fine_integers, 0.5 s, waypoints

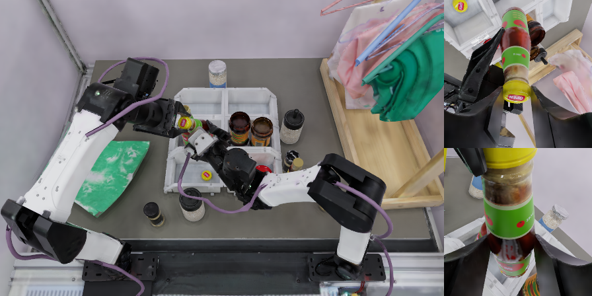R 327 83 203, 81 58 5, 50 -73 47, 51. L 292 120 289, 42 -29 -86, 85 -22 49, 31. Camera -166 7 969, 49 2 -87, 0 -100 -2
32681,8301,20255,-17848,-11189,-22014,5147,29174,12018,28936,21083,15631,2400,3113

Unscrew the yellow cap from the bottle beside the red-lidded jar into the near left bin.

32743,8346,20331,-17851,-11114,-22031,1036,27883,12990,30961,19060,18194,1251,0
